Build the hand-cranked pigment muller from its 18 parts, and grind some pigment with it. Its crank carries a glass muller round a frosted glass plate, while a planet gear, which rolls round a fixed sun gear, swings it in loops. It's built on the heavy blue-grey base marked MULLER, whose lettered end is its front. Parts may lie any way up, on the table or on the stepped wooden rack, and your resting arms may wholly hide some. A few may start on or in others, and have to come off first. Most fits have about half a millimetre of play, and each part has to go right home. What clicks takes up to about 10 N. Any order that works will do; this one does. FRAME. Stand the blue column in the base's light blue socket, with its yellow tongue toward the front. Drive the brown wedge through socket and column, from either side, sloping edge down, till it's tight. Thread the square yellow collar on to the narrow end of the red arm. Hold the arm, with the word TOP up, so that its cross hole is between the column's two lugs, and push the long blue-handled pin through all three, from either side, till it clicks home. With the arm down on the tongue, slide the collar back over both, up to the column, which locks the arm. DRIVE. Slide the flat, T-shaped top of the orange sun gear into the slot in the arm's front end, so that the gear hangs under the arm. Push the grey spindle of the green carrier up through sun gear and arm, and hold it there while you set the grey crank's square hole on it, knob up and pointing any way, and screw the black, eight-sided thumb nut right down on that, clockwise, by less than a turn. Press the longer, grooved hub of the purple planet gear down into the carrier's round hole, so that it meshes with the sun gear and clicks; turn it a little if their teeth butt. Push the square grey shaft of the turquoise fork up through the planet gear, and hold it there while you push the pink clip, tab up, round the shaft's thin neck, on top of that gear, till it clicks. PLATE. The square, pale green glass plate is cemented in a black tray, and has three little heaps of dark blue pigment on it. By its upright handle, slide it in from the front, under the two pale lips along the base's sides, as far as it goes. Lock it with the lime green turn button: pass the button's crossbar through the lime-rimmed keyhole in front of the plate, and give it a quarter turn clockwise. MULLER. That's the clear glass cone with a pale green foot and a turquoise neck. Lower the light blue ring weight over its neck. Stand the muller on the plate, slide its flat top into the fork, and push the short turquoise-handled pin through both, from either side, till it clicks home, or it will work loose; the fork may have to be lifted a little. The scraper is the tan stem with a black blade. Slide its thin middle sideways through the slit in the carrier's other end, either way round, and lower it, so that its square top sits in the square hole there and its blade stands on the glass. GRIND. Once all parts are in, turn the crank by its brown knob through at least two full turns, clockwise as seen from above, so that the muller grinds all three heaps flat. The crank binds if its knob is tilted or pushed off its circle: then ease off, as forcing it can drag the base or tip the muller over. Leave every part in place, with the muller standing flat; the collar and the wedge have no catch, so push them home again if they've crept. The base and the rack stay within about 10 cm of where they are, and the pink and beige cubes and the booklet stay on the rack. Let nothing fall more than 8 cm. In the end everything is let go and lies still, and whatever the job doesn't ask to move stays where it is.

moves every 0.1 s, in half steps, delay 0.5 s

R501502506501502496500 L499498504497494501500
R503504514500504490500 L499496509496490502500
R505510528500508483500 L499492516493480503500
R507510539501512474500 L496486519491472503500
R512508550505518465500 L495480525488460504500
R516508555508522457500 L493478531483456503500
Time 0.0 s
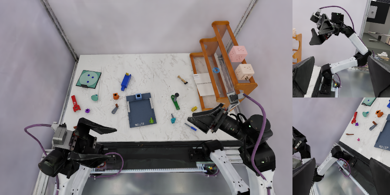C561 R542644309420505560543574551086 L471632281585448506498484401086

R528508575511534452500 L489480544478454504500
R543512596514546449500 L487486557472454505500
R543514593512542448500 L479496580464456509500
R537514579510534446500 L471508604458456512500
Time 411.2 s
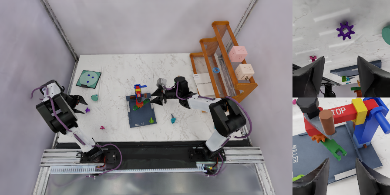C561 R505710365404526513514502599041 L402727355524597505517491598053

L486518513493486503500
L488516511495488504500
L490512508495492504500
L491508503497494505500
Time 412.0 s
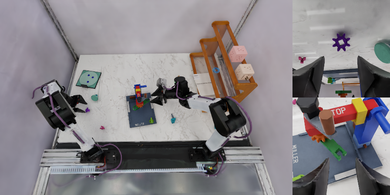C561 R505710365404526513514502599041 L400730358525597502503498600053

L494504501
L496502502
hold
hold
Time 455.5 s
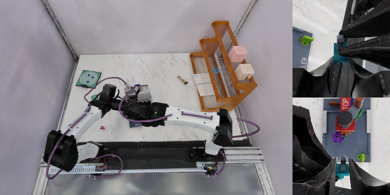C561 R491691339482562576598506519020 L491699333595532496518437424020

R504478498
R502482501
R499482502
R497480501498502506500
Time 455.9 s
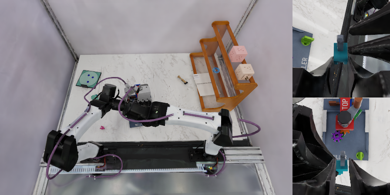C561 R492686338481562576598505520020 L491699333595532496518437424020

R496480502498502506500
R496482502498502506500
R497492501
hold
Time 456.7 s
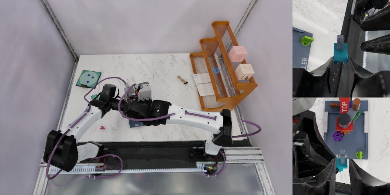C561 R492683338481562576598507519020 L491699333595532496518437424020

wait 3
L494492513504498501490
L488486524508496503490
L479472544515494506490
L467468558519490508490
L460470567522490510490
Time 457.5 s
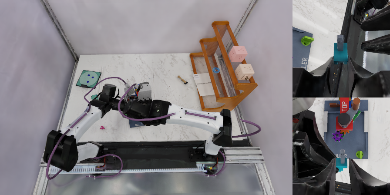C561 R492684338482562576598506519020 L491699333595532496518437424020

L456474567522488513490
L461480560521490515490
L462474554525488517490
L462466554526486518490
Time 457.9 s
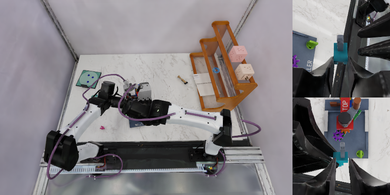C561 R492684338481563576598507519020 L489694339595531501520444420020

L468472546523488516490
L476462535527484517490
L482456522531482519490
L493442503535480520490
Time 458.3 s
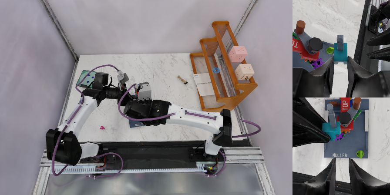C561 R492684338481563576598507519020 L484686350594533511525456414020

L501420488543480518490
L504438483534484514490
L505448486528482512490
L505458493522480510490
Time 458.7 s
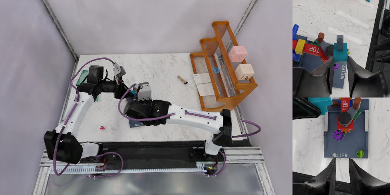C561 R492684338481563576598507519020 L481678357591535521532470410020

L507466497518480510490
L502462497519482508490
R498502489502496501510 L495474504514484505490
R495504479503494502510 L492486509509486504490
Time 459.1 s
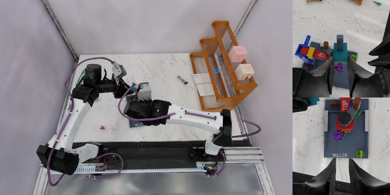C561 R492684338481563576598507519020 L482666353588534532537492408020

R491510457507486505507 L492498512503488502490
R492516438508478506500 L495500511502490504490
R484518421512468511500 L496500509501492503490
R474514419517464514500 L497500508502492501490
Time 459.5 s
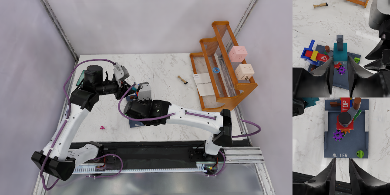C561 R492684338481563576598507519023 L484660351586534538541501409020

R473508440517472514500 L498498506502494501490
R457516453519470515500 L499498504
R446528465521468515500
R452528474520470514500
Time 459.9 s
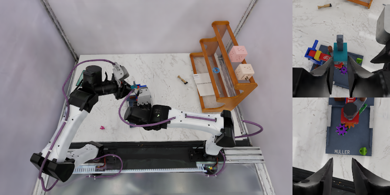C561 R490688330474562574596508527029 L483660351585534541543502410020

R441530483520468514500
R427526493519468515500
R417536496517464514500
R435532496513472509500
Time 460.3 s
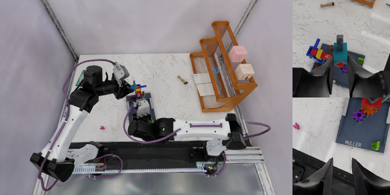C561 R486693321459556572590512542029 L483661352583535543545502411020

R433544498513470506500
R432546504514470507500
R423556510516466509500
R439550507513472506500
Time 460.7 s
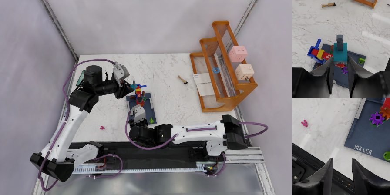C561 R478699320446548570583512555029 L483660352583534544546503411020

R437546503513470506500
R433538502513468509500
R422546504515464510500
R440542502512470508500
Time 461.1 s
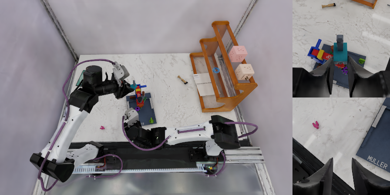C561 R469706321437543565575511565029 L483660352583534544546503411020

R438540501513468509500
R431530498515466513500
R424532501517464514500
R435526499514470512500
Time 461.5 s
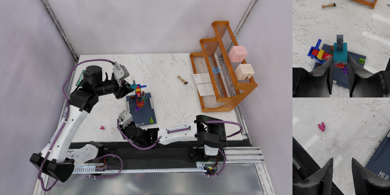C561 R460715322429539559566508574029 L483660352583534544546503411020

R437508500513472514500
R436486497512476518500
R438484498512476518500
R448494498511480515500
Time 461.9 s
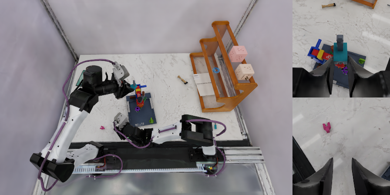C561 R453726324422537551557505582029 L483660352583534544546503411020

R460500499509482511500
R468492497508486510500
R468488497508486510500
R470486498506488512500
